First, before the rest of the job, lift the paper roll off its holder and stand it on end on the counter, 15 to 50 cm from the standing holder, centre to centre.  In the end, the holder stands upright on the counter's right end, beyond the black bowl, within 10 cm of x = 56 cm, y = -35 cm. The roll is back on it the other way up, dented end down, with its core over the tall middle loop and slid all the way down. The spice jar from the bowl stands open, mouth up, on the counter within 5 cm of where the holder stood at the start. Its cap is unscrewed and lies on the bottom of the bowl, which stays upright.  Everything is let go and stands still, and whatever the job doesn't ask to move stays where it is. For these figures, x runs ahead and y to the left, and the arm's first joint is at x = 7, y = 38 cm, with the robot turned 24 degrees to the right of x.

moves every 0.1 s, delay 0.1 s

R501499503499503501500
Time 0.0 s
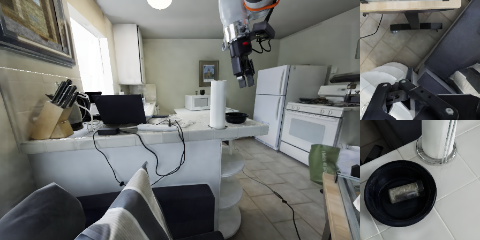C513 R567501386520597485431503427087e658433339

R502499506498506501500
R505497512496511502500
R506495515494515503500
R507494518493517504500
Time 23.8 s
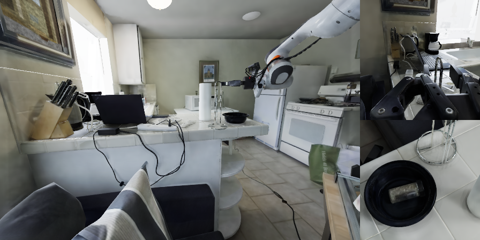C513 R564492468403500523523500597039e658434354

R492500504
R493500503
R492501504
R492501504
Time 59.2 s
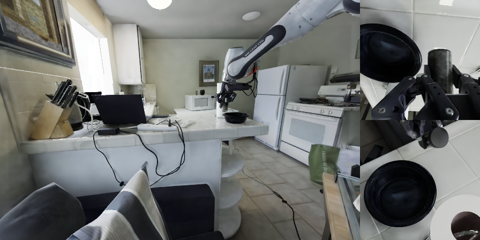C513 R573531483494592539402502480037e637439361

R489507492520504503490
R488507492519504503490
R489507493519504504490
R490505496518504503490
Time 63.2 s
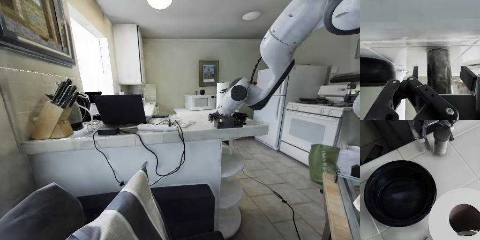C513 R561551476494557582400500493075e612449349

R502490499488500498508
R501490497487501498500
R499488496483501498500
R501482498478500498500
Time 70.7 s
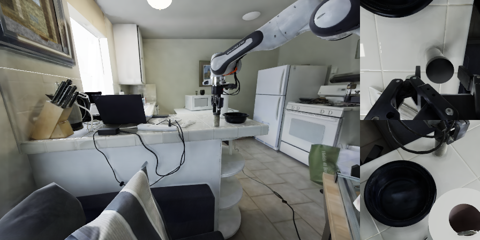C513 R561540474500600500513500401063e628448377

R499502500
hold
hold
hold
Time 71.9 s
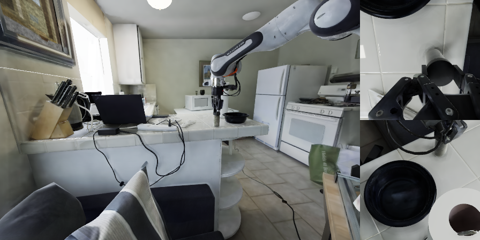C513 R561541474500600500511500401045e628448377

R500502500500453500490
R500502500499445500490
R502502501500445500490
R501500501500468500490
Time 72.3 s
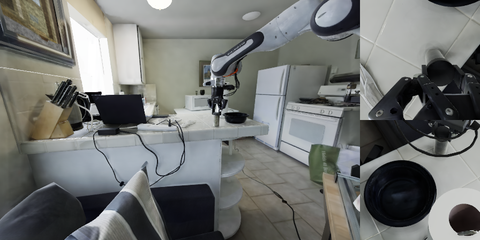C513 R560541474500600500569500427045e630448378

R501497501500491500490
R501491500
R500485499
R501479500
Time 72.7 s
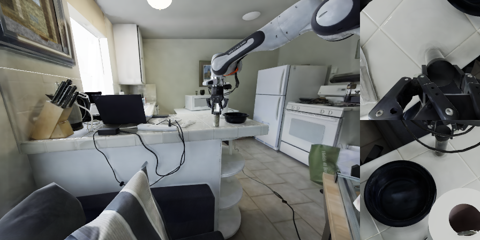C513 R560539474500600500581500441045e631448378

R501477501
R501486501
R501496500
R501503500
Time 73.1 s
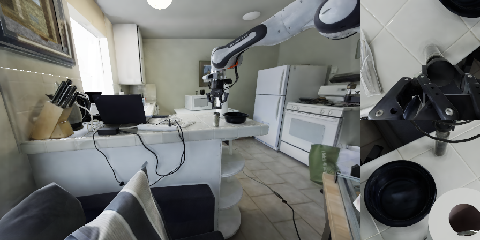C513 R560531474500600500581500441045e631447377

R500501501
hold
hold
hold
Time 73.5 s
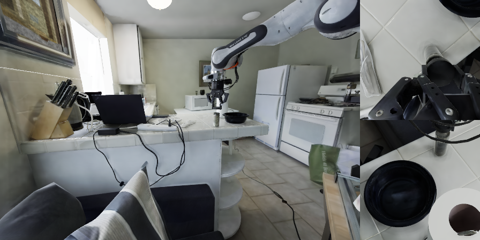C513 R561532474500600500581500441045e631447377

hold
hold
hold
R507500505
R515499510
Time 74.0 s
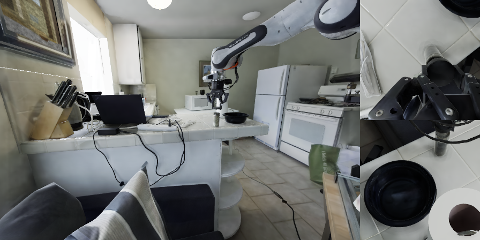C513 R561532474500600500581500441045e632447377

R525500516500502500490
R529502518499503500490
R529503517499503500490
R529504517500505501490
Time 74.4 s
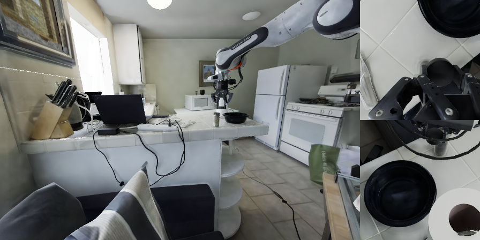C513 R571532481501600500579499438045e634447379

R528506517500506501490
R529507517500507501490
R519505512500504501490
R518505513500504501490
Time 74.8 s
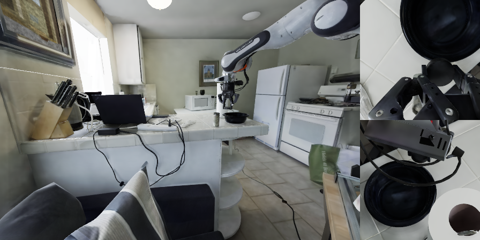C513 R582534487501600500573499432045e636447381

R522507514500506500490
R531508520500507500490
R521505515500504501490
R514511511500503501490
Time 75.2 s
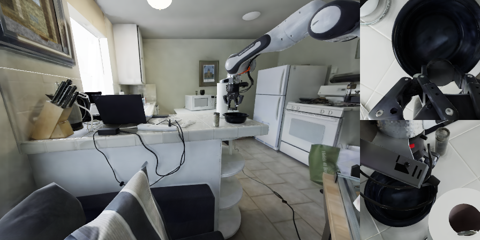C513 R593537493501600500567499426045e638448384

R516519511500505500490
R519522513500505500490
R510523508
R500520501
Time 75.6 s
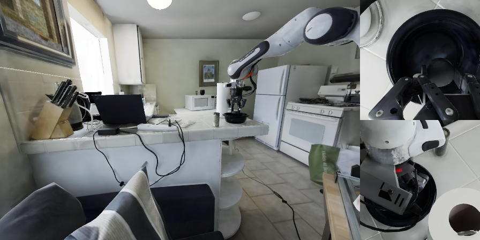C513 R601544498501600499563499422045e639451387

R498522499
R501519501
R501513501
R500508500
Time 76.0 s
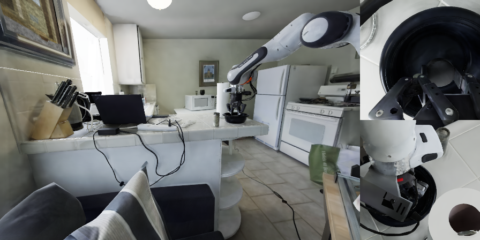C513 R601553499501600499563499422045e638452389

R499507500
R499507500
R499508500
R500508500
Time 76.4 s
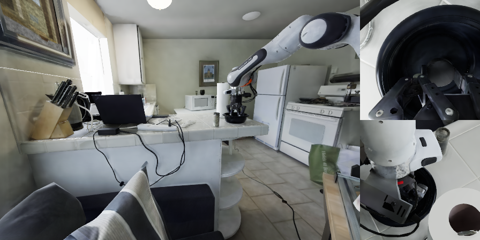C513 R601555499501600499563499422045e637453390

R500508500
R500506500
R499503500
hold
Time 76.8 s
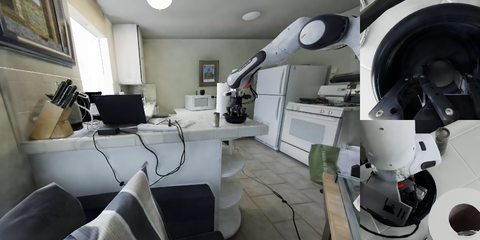C513 R601558499501600499563499422045e637454390

hold
hold
hold
hold
R500500500500500500514
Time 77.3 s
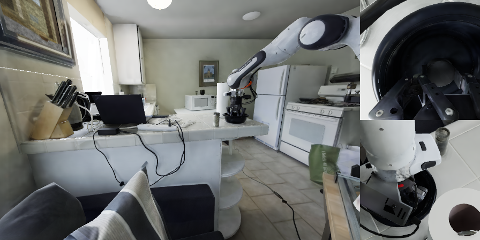C513 R601558499500600500563499422045e637454390

R500499500500500500512
R500498500500500500513
R500498500500500500508
R500490500
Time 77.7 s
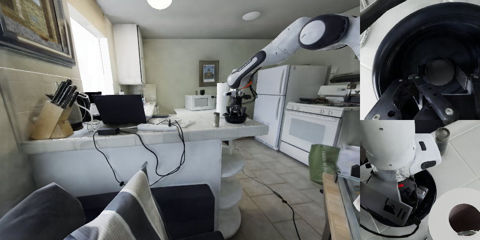C513 R601558499500600500563500422058e637453390

R500483500
R501464499
R501452499
R501446499
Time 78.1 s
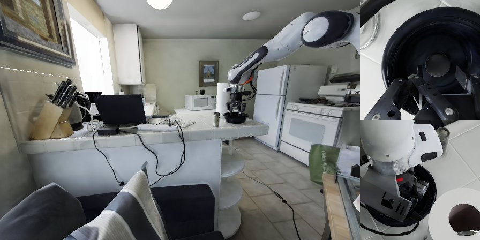C513 R601548499500600500563500422058e638452388

R501448499
R502465500
R502476500
R501492500
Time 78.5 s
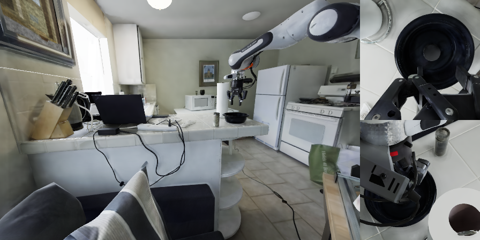C513 R601530499500600500563500422058e640449385

R500498501
hold
hold
hold
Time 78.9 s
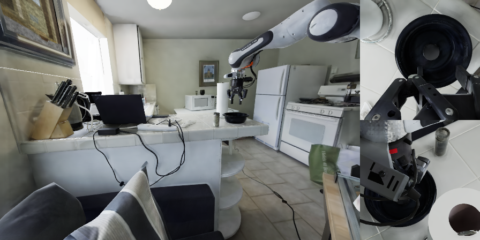C513 R601528499500600500563500422058e640449385

hold
hold
hold
hold
hold
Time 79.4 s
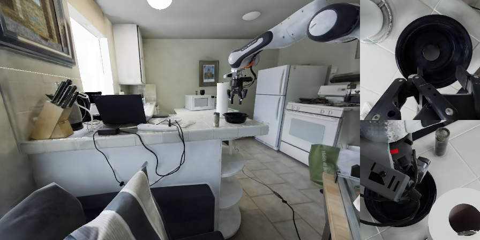C513 R601528499500600500563499422058e640449386

hold
hold
hold
hold
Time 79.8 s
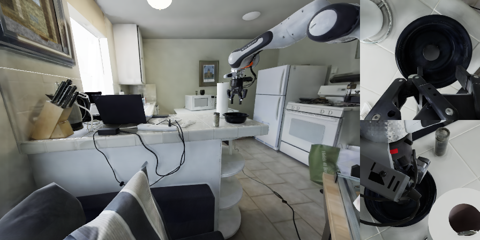C513 R601528499500600500563499422058e640449386

hold
hold
hold
hold
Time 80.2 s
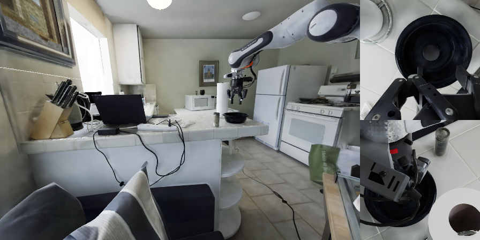C513 R601528499500600500563499422058e640449386

done
